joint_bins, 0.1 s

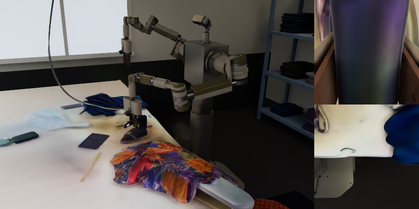R joints 29 40 -101 -68 -108 -127, 432 -376 422, 1 -1 -100, 1 -100 1, 84. L joints 11 95 -64 -80 86 -92, 498 9 107, -1 0 -100, 38 -92 0, 28. Camera 933 1683 868, -32 -88 -34, -94 34 0

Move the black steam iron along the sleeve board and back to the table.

128 128 128 128 128 128 255 123 126 124 123 129 126 0
